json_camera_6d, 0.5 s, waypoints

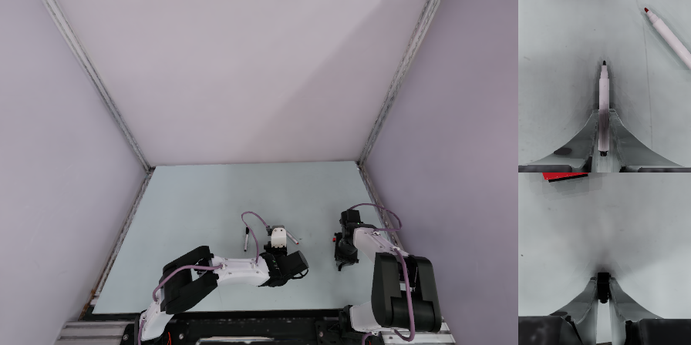R 308 339 828, 9 55 83, 96 17 -22, 11. L 64 314 857, 1 -22 98, 100 -4 -2, 8. Camera 864, -3 -67 -74
{"right": {"position": [0.308, 0.339, 0.828], "rotation": [0.263, -0.816, 0.514, 0.961, 0.173, -0.218], "gripper": 0.011}, "left": {"position": [0.064, 0.314, 0.857], "rotation": [-0.047, -0.974, -0.220, 0.999, -0.044, -0.019], "gripper": 0.008}}

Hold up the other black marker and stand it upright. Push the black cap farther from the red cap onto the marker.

{"right": {"position": [0.304, 0.317, 0.802], "rotation": [0.266, -0.806, 0.529, 0.961, 0.181, -0.209], "gripper": 0.000}, "left": {"position": [0.059, 0.300, 0.840], "rotation": [-0.026, -0.979, -0.204, 1.000, -0.026, -0.001], "gripper": 0.000}}
